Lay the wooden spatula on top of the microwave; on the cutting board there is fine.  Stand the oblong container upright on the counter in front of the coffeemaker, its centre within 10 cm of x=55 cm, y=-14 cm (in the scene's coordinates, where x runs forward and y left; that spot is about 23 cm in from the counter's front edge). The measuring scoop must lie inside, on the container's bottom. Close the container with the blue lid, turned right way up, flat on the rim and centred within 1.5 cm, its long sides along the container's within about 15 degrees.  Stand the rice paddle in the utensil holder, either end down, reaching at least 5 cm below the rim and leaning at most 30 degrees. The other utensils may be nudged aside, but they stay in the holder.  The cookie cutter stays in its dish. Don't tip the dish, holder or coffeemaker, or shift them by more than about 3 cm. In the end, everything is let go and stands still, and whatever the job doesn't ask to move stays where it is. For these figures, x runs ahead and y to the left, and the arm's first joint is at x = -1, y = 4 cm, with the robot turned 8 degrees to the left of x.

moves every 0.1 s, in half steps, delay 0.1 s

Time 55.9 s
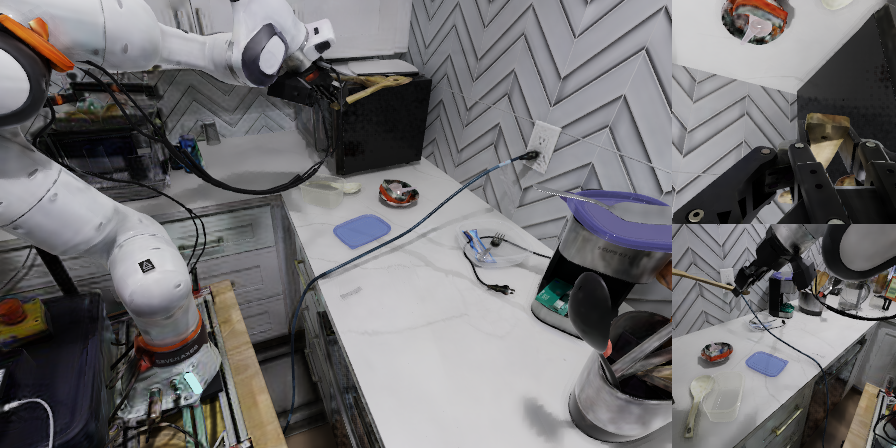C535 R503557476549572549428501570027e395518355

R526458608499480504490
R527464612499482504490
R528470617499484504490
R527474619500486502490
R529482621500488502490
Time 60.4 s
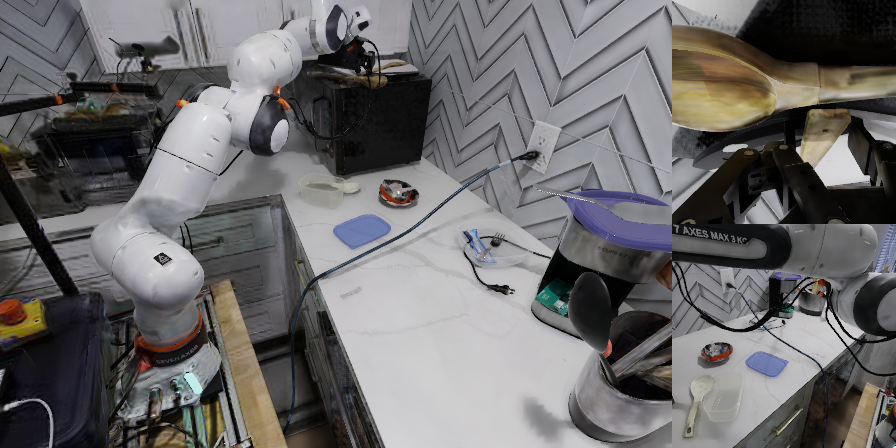C535 R524556558542572555420500561044e448551420

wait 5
R489476487
R480452472
R478440449498502501500
R479440431495504505500
R494470412489508510500
R507500401486512513500
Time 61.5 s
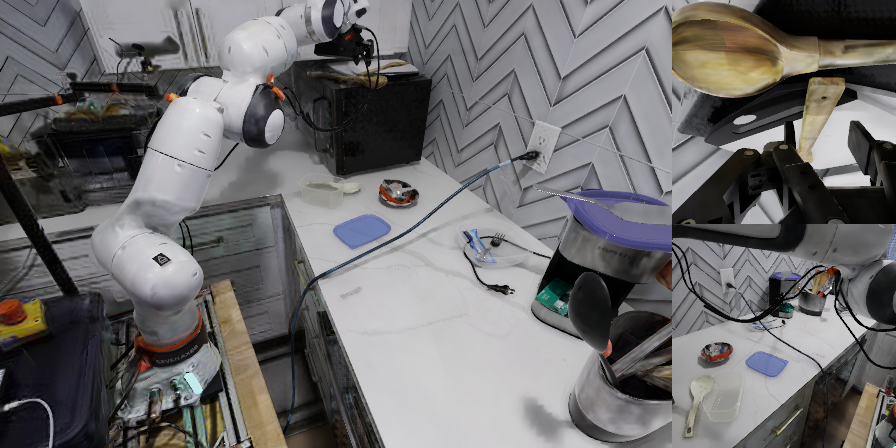C535 R523545551543571555421501561044e446545415

R520524398486514515500
R524536399485514517500
R526540399485516517500
R524538399485516517500
R521536400485516517500
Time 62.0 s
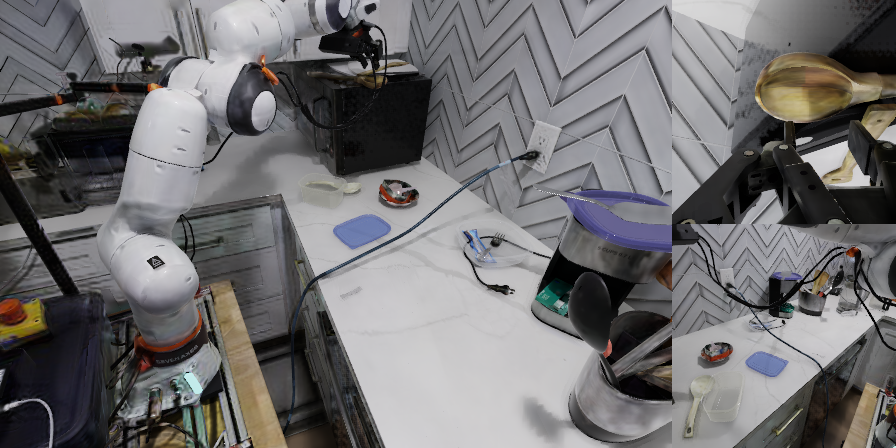C535 R529549534542579545426501567044e445536405

R521534400487516517500
R523538403487516519500
R524542405487518519500
R523552411487518519500
R521558417486520521500
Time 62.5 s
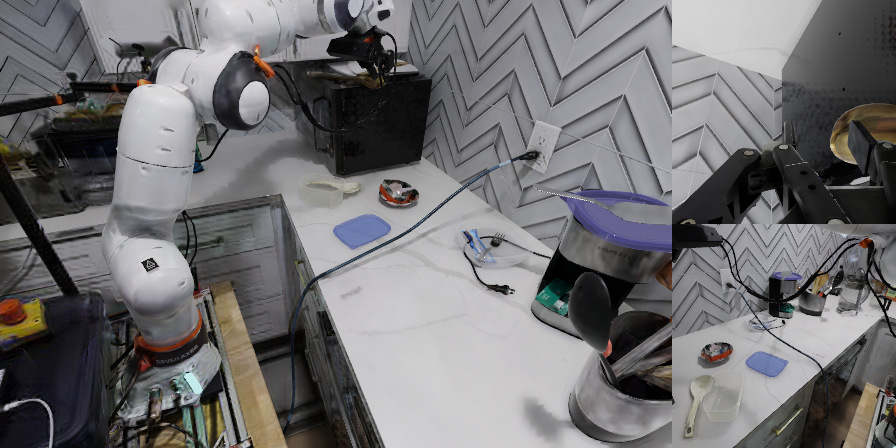C535 R535555518538586535432500574044e445532399

R519566424486520523495
R518572430485522525495
R516576438487524526493
R515582448489524526500
R517586459489524526495
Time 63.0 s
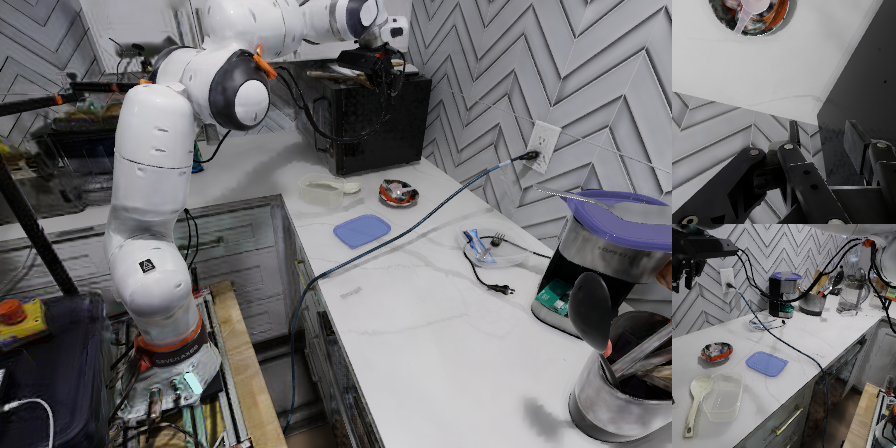C535 R539568504530593521442500581036e447532397

R520592464489524526500
R521592468489526526495
R520592470491526529500
R522588472491526529495
R523586475491526527500
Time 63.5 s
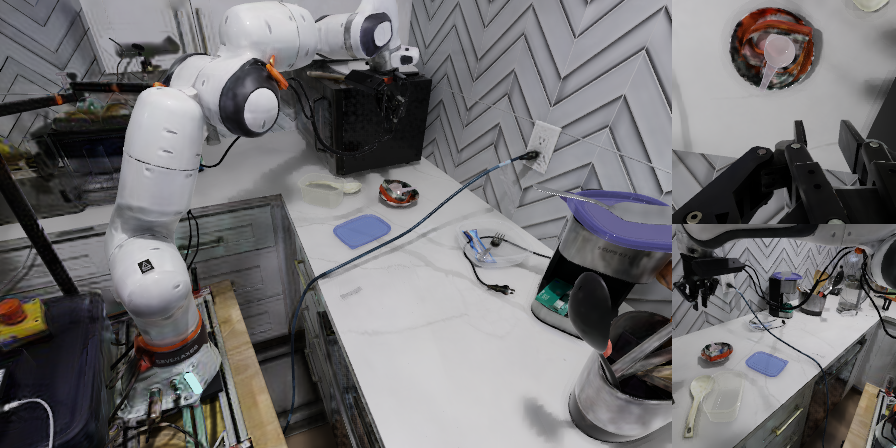C535 R542586495517598509453500588030e452535398

R524584477492526525495
R524586479492524525500
R523588481492522523500
R524590486495520519500
R520562495498516514500
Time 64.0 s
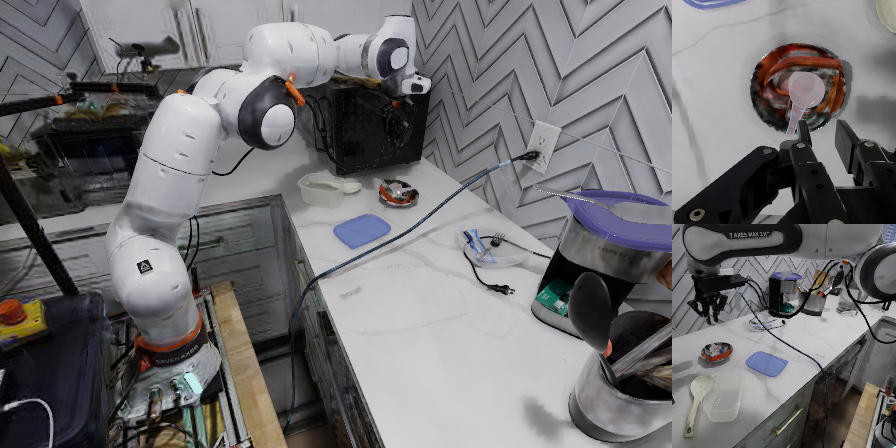C535 R545602488505600501463501593025e458541401

R516558500499512510500
R514550503500510506500
R511550505501508504500
R511540507503508505500
R511540507503508503500
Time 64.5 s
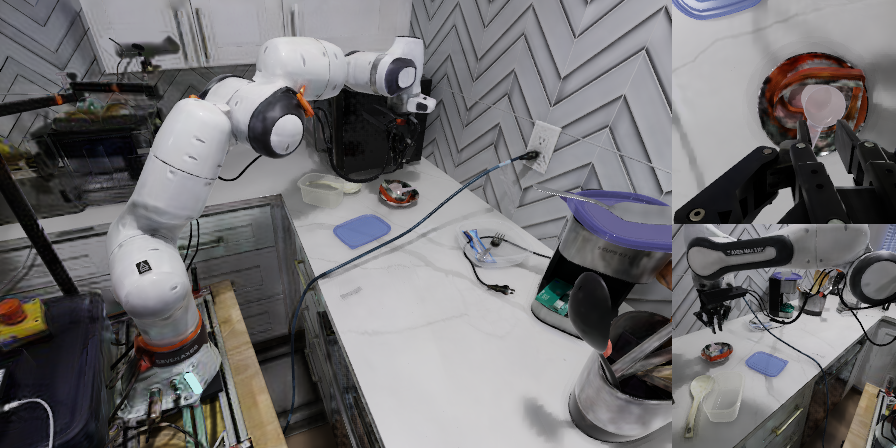C535 R547612486501600498466502594025e461544402

R511536507504508501500
R511534507504506501500
R509532506504506501500
R509530506504506501500
R509528506504506501500
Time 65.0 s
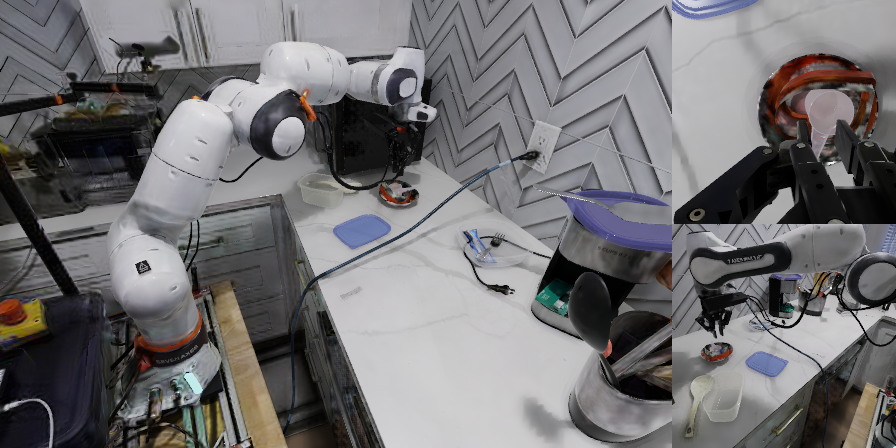C535 R547617486500600498466502594025e461545402

R509528506504506501500
R509526506504506501500
R508522508504506501500
R508516508504506501500
R508512510504506501500
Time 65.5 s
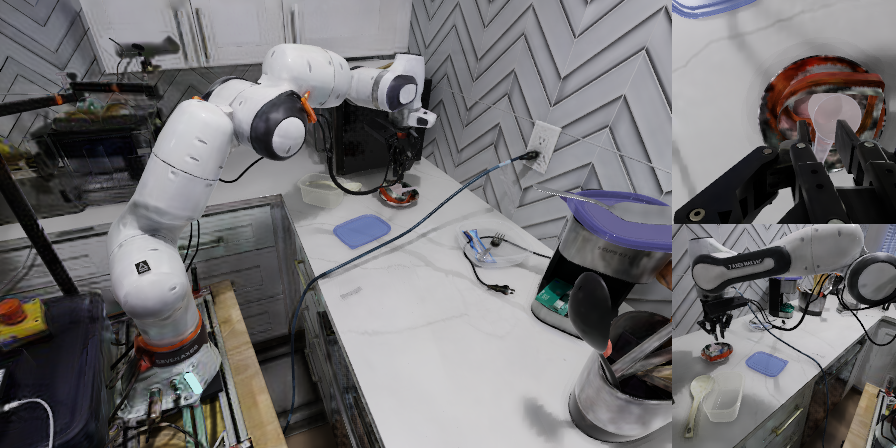C535 R547620486500600498467502594025e462545401

R508508510504506501500
R508508510504506501500
R508508508
R506506508
R505502505
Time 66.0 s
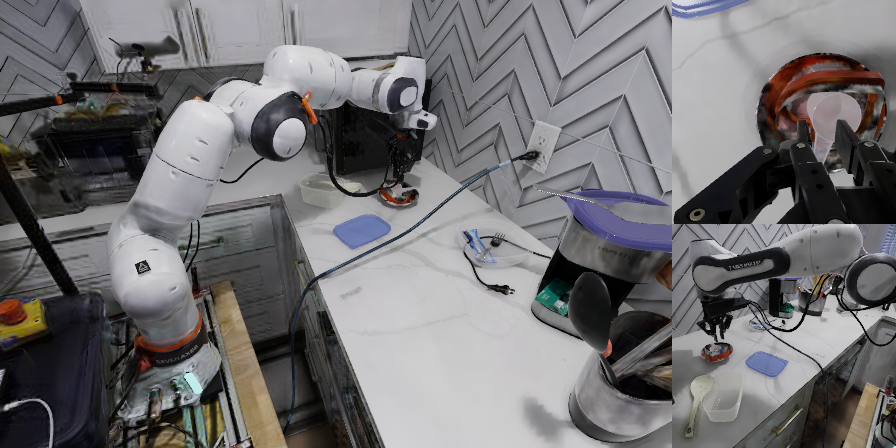C535 R548621486500600500469500595025e462546401

R503498505
R503496505
R501496502
hold
hold
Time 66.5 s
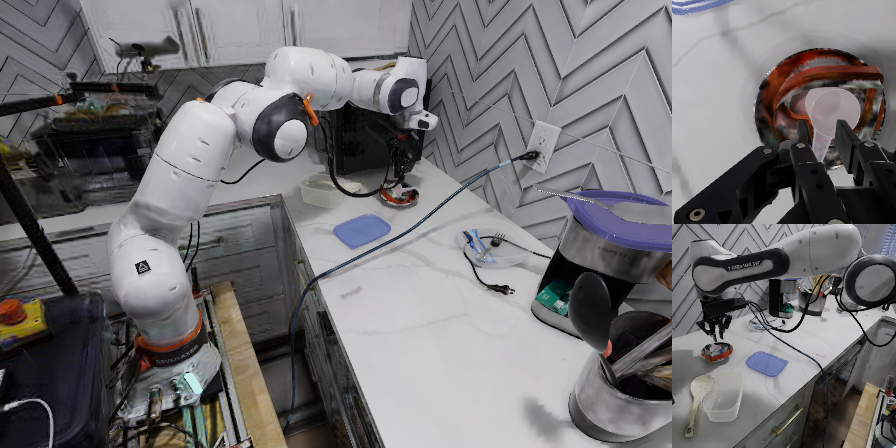C535 R549621487500600501469499595025e463546402

hold
hold
R498524501
R498544501
R500548502
R500552500
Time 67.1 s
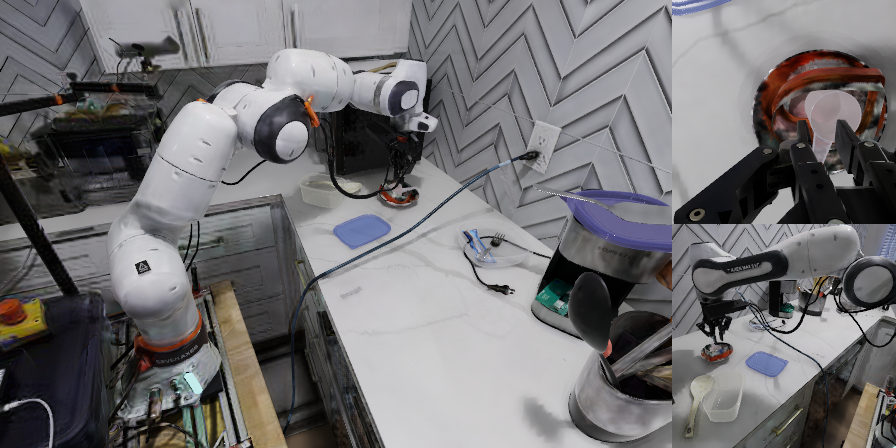C535 R549625487499600500469500595025e463547402

R500548498
R499540498
R499532496
R500526494
R500522494
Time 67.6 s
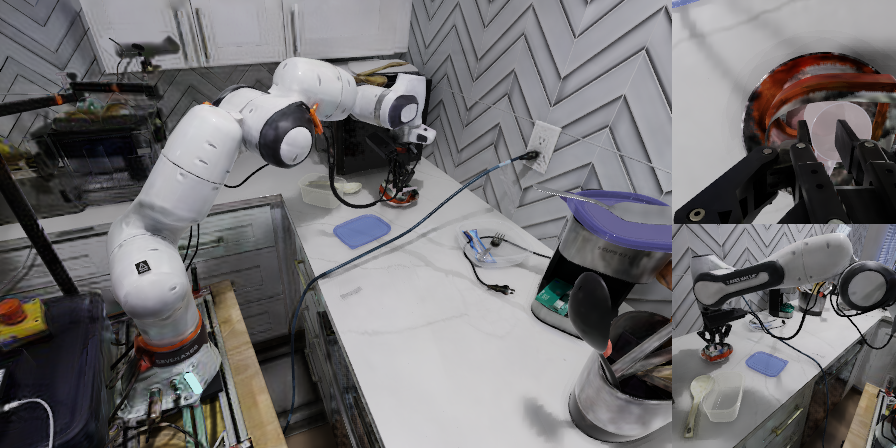C535 R549632488498600500469499595025e465549403

R500522492
R500522492
R500524492
R500520492
R500514494
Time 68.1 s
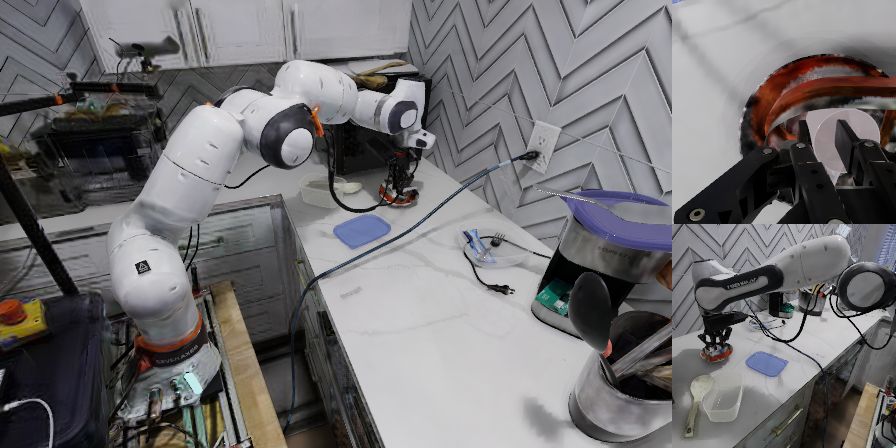C535 R549636488498600500469499595025e465550403

R500508494
R500504492
R500502492
R500502492499500496475
R498502491499500496475
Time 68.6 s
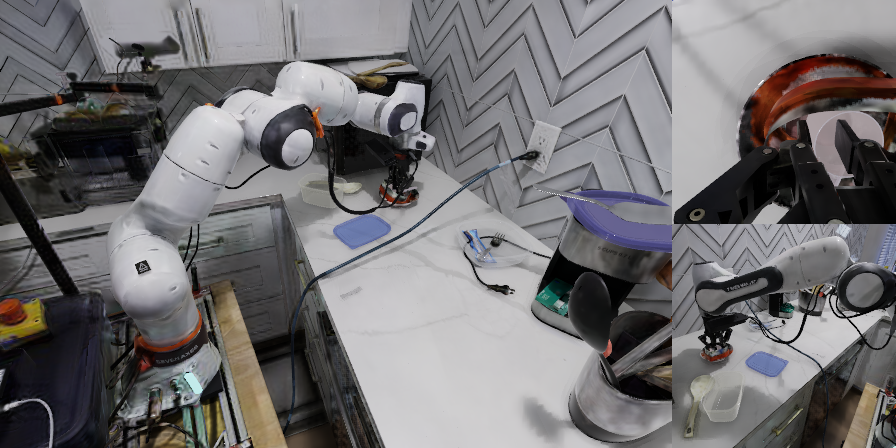C535 R549637488499600501469499595023e465550403

R498498491499498498477
R496494491497498497486
R498492491497498497494
R498492493499498498494
R499496496498500500494
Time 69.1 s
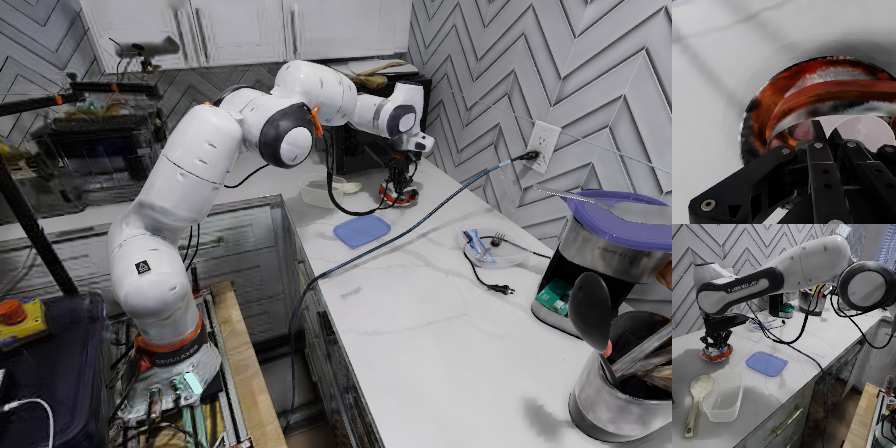C535 R549637487500600500469500595006e464549403

hold
hold
hold
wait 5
R501454502
R501408502
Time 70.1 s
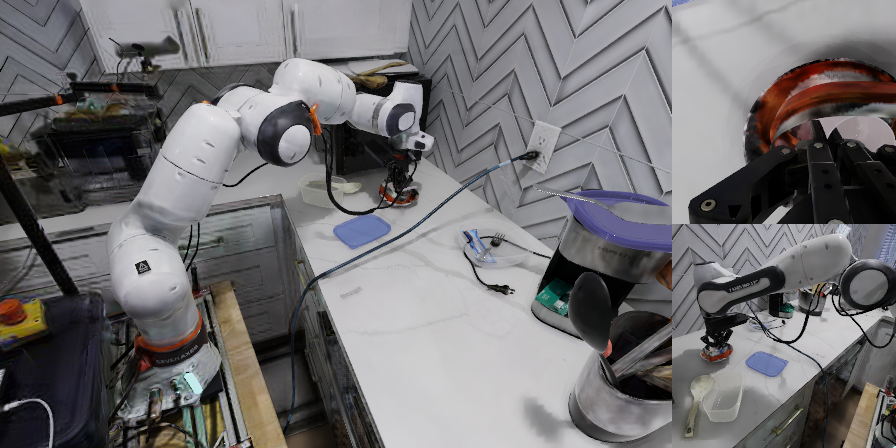C535 R548636487500600500469500595006e463548403

R486382505
R467372506
R442396508502502500494
R425420510501506502494
R409452508501512502494
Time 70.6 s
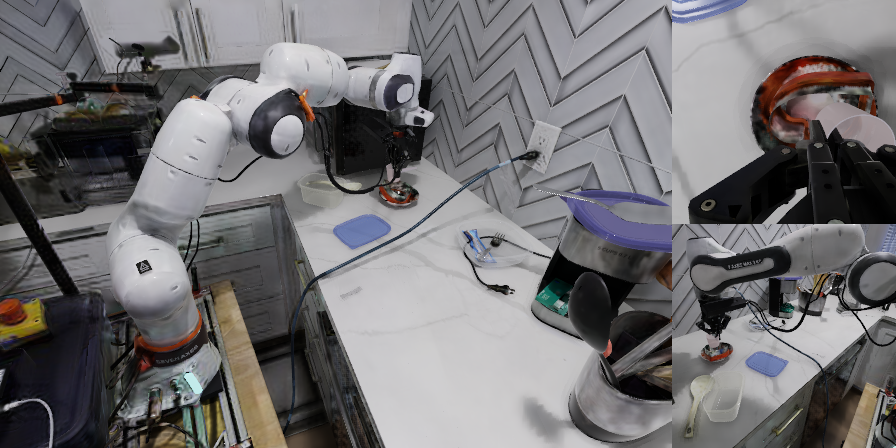C535 R544616488502600499470501595006e459543401

R398472503501516504494
R391488499503522505494
R388494500503526503494
R390496501505528503494
R388498500506528501494
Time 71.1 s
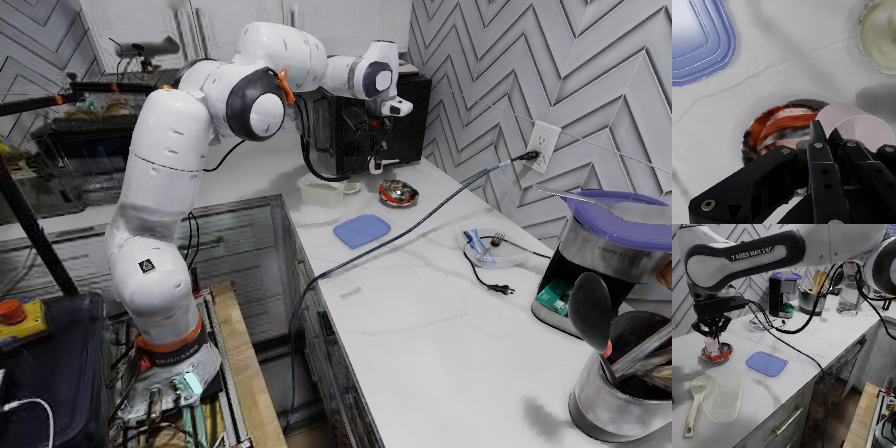C535 R528613490501600497483503599006e450535399

R388498500508528502494
R388498500508528502494
R388498500508528502494
R390496501506528501494
R390498501505528503494
